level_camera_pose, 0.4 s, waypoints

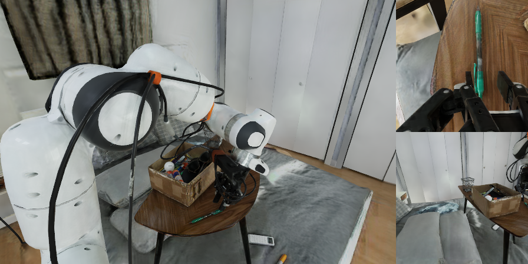R 48 554 533, -46 86 -22, -44 0 90, 37. Camera 590, -2 45 89, 100 5 0
R512639383454586478456500590037

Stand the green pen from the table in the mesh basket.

R512643383455586478456500590037
